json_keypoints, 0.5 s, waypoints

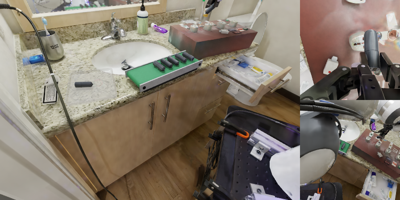R 552 404 213, 13 10 -99, 70 69 16, 21. Camera -309 314 354, 65 30 -70, 45 -89 4
{"arm": {"points": [535.7, 392.5, 331.2, 537.3, 389.9, 209.5, 566.3, 418.4, 216.2]}}

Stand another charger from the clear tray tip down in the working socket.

{"arm": {"points": [600.0, 442.6, 272.3, 660.7, 402.5, 176.4, 670.3, 420.2, 177.1]}}
